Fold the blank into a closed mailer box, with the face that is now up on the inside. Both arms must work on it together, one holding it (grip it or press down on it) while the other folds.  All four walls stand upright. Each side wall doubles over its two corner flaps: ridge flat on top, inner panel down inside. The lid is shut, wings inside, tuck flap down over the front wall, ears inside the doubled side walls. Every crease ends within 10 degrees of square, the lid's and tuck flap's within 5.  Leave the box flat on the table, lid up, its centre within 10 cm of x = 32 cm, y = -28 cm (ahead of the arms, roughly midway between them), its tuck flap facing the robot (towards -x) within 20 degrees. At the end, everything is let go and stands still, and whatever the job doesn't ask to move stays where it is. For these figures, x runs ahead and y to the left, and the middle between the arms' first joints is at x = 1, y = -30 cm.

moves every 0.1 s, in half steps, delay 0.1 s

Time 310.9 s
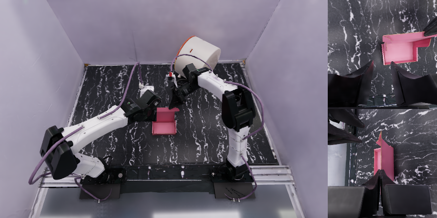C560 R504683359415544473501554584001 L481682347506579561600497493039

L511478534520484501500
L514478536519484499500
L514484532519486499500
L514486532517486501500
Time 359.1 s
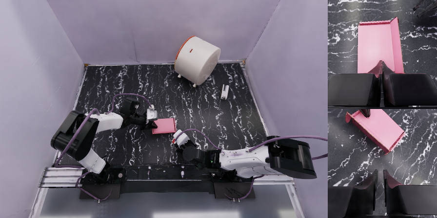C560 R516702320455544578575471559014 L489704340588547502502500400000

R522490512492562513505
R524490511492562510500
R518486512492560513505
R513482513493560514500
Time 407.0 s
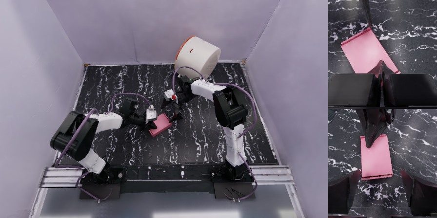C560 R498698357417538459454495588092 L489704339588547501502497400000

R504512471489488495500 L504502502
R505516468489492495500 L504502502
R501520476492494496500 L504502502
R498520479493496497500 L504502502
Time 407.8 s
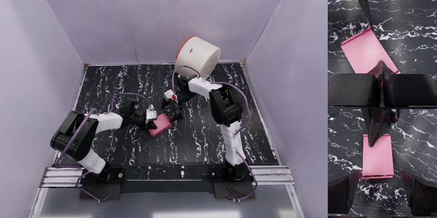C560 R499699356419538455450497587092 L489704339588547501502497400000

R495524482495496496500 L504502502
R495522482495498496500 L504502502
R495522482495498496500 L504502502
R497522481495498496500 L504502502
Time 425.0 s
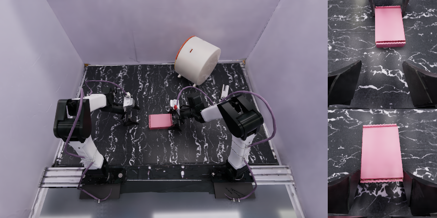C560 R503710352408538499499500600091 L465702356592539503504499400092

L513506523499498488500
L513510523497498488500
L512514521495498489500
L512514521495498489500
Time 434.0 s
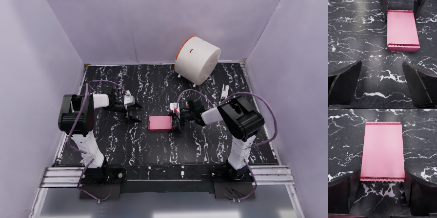C560 R503711348408539498498499600090 L467704361595531505506497400092

R498488511507502503494
R498488511507502503494
R498488511507502503495
R498488511508500504500
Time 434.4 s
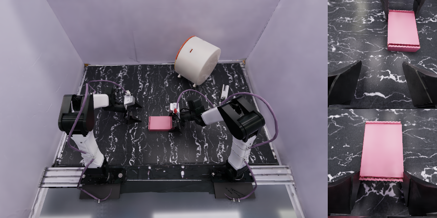C560 R503711348408540499498499600084 L467704361595531505506497400092

R498488511508500504500
R496488512508500504500
R496488512507500503500
R496488512507500503500
R498488511507500503500
R498488511507500503500
R497488509507500503500
R497490509505500504493
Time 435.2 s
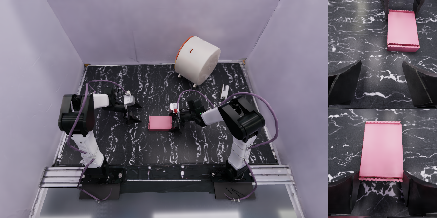C560 R503711348408540499499499600084 L467704361595531505506498400092

R496490508505500504493
R496492505504500502494
R497494502502498503504
R498494501
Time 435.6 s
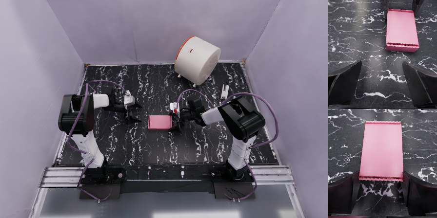C560 R503710349408539500499497600082 L467704361595531505506498400092

hold
R496498498
R498498497
R498498497
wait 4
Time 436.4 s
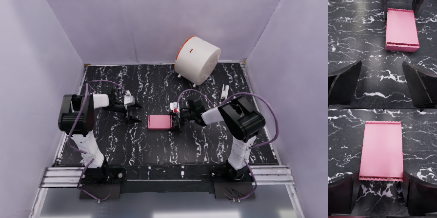C560 R503710349408538500499496600082 L467704361595531505506498400092

hold
hold
hold
hold
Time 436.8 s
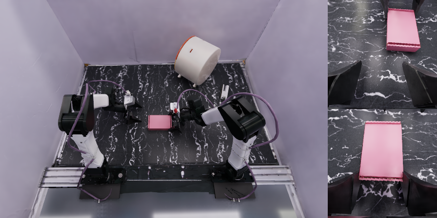C560 R503710349408538500498496600082 L467704361595531505506498400092

hold
R499502503494502499500
R501502504492502498500
R501502504492500498514
R499504503492500498500
R502508499491502497500
R504514495491502497493
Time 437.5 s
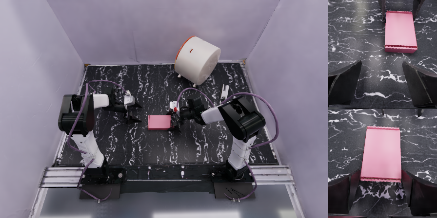C560 R502708350407537499497495600092 L467704361595531505506498400092

R506514494489502495493
R504514495491502497494
R505512497492502496500
R503510498
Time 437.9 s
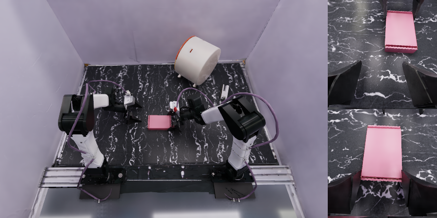C560 R502709349407538499498498600084 L467704361595531505506498400092

R502508499
R501508502499500498508
R501506502500500500508
R499502503500500500506
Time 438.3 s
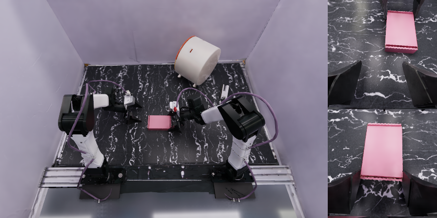C560 R502710349408539498498501600091 L467704361595531505506498400092

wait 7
R502492499 L489490495
R504486499 L479480490
R506482498 L471470488
R506476498 L465462487
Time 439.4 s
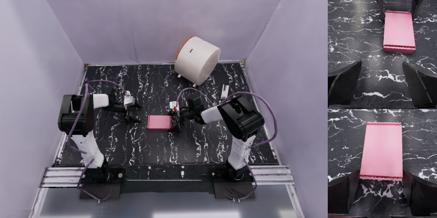C560 R503710349408539498499502600092 L466703360595532504505497400092

R504468499 L462460487
R503462498 L463462481
R504456499 L471472474
R504454499 L474480469
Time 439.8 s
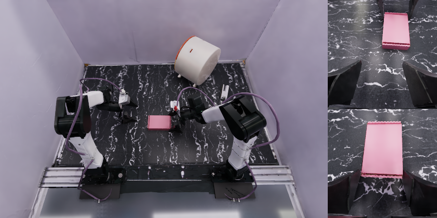C560 R504708349408540498499503600092 L461697358595532505506498400092

R504452499 L478484467
R504452499 L479488466
R509450499 L480490463
R516450502504498502500 L481494460
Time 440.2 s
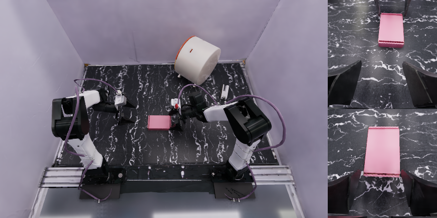C560 R504704349408540499500503600092 L458695355595532505505500400092

R528454496 L481496457
R540460488 L481496457
R542460487505496504500 L487500466
R540460485509496506500 L491500475
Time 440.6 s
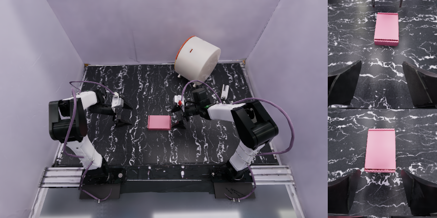C560 R509698351408539501501501600092 L455693351595532505505500400092

R539480469507494507500 L495504482
R543498452506494508500 L496504486
R544516440500494507500 L496504486
R539520440498494508500 L497504488
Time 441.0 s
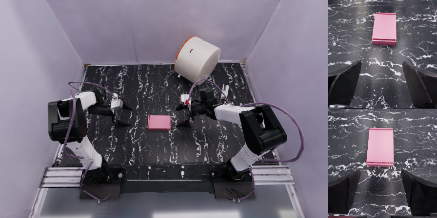C560 R516696348407536502502499600092 L455693350595532504505501400092

R529510454501494509500 L495504489
R517500467503494508500 L497504492
R512498471504494507500
R509500470504494507500
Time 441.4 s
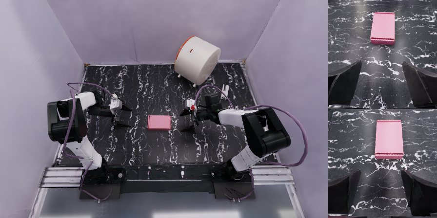C560 R519698344406534501501501600092 L455694349595531504505499400092

R510506465503494505500
R509506467503496505500
R509504470503496505500
R510502472503496505500
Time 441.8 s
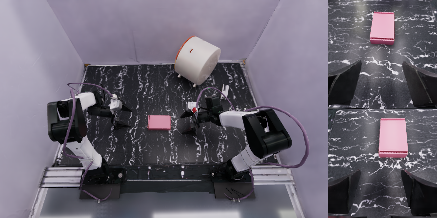C560 R521700341406534500500502600092 L455694349595531504505499400092

R509502474503496505500
R504500478505496504500
R503500479505496504500
R501496483505496504500
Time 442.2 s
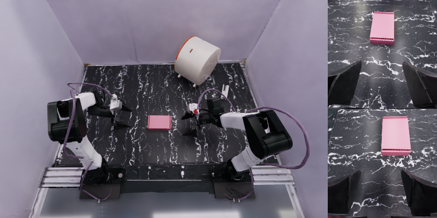C560 R522700340406533500500502600092 L455694349595531504505499400092

R502496484505496504500
R502496484504496502500
R502496484504496502500
R501496487
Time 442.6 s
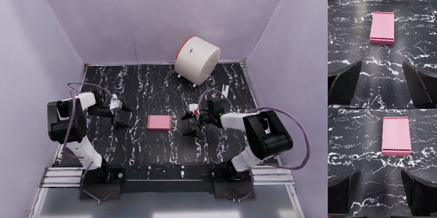C560 R522700339405533500500501600092 L455694349595531504505499400092

R499500488
R500504493
R499504496
hold
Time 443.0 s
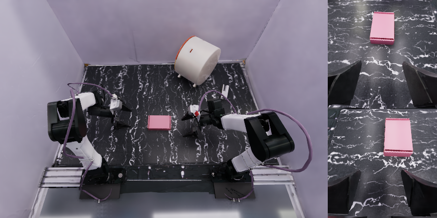C560 R522700338405532499499500600092 L455694349595531504505499400092

hold
hold
hold
hold
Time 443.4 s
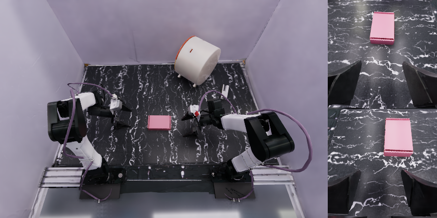C560 R522700338405532499499500600092 L455694349595531504505499400092

hold
hold
hold
hold
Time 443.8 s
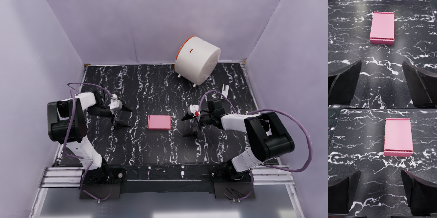C560 R522700338405532499499500600092 L455694349595531504505499400092

hold
hold
hold
hold
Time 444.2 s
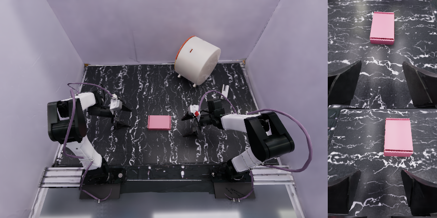C560 R522700338405532499499500600092 L455694349595531504505499400092

done
